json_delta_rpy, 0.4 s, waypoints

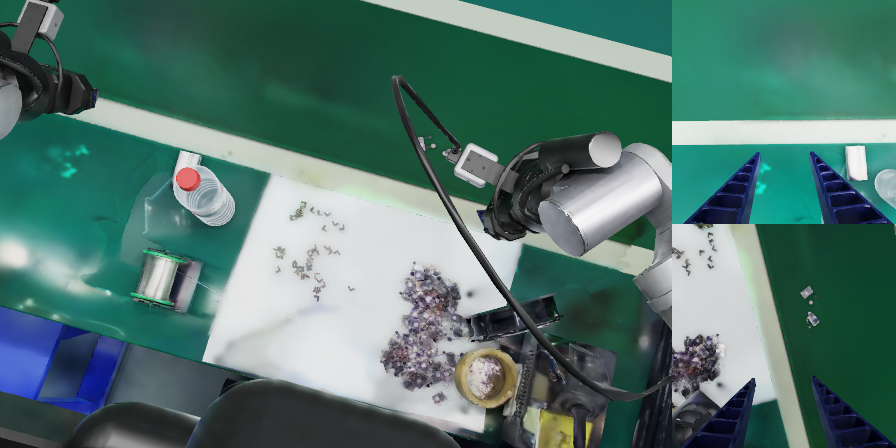R 426 -170 166, 16 30 -94, 97 -22 10, 58. L 424 453 164, 44 0 -90, -1 -100 0, 50. Camera 185 -6 1056, 16 4 -99, 27 -96 0

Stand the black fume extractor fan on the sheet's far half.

{"right": {"position": {"x": -78.7, "y": -44.1, "z": -0.9}, "rotation": {"roll": -6.4, "pitch": 3.9, "yaw": 25.8}, "grip": 0.76}, "left": {"position": {"x": -0.1, "y": -0.2, "z": -0.2}, "rotation": {"roll": 0.1, "pitch": 0.0, "yaw": 0.0}, "grip": 0.49}}
